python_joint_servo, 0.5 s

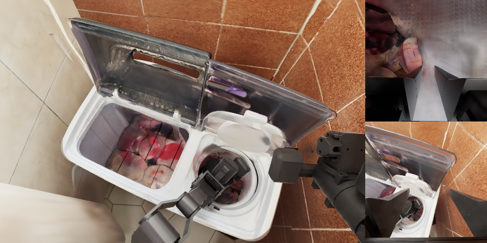R joints 0 70 74 -44 1 1, 352 -235 288, 77 -1 -63, -2 -100 0, 86. L joints -44 150 81 22 11 -84, 378 -180 -132, 35 -60 -71, 44 -56 70, 23. Camera 201 14 708, 43 2 -90, 4 -100 0
right.servo_j([-0.007, 1.213, 1.293, -0.768, 0.013, 0.011])
right.gripper.move(0.086)
left.servo_j([-0.770, 2.616, 1.422, 0.380, 0.189, -1.467])
left.gripper.move(0.023)

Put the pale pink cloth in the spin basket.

left.servo_j([-0.781, 2.521, 1.407, 0.272, 0.166, -1.276])
left.gripper.move(0.025)
